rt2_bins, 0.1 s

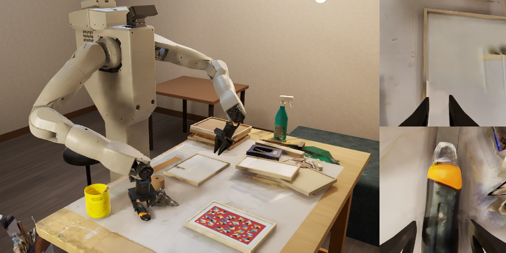R 434 -390 26, -23 12 -97, 47 88 0, 56. L 509 108 114, -20 -55 -81, -98 8 19, 21. Camera 1407 -1447 906, -53 77 -34, 82 57 0

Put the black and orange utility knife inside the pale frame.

0 128 129 127 128 127 128 99 127 147 134 127 126 128 192
